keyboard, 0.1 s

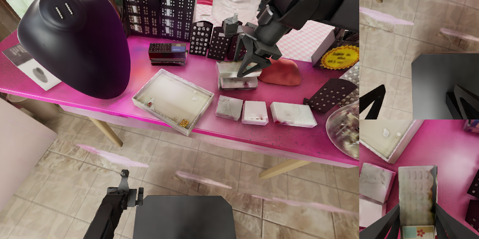R 162 308 340, -33 94 -2, -5 1 100, 45. L -224 780 67, 0 96 27, 100 0 -1, 99. Base. Camera 381, 0 87 50, 100 0 0

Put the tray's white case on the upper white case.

R> d5 f6 w1 x11
